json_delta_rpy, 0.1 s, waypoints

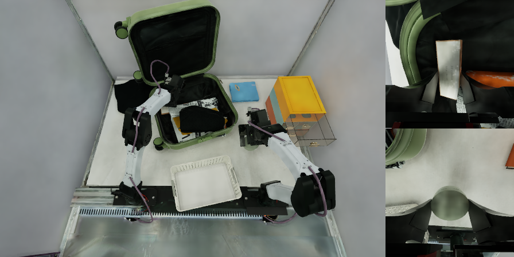R 251 -251 97, 44 3 -90, 11 -99 1, 76. L 493 196 81, 51 38 -77, 17 -92 -34, 49. Camera -161 2 956, 49 3 -87, 1 -100 -3

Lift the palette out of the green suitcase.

{"right": {"position": {"x": -9.7, "y": -20.1, "z": 40.0}, "rotation": {"roll": 0.6, "pitch": 2.6, "yaw": 2.0}, "grip": 0.42}, "left": {"position": {"x": -10.0, "y": -0.1, "z": 75.0}, "rotation": {"roll": 1.1, "pitch": -1.7, "yaw": 0.5}, "grip": 0.09}}
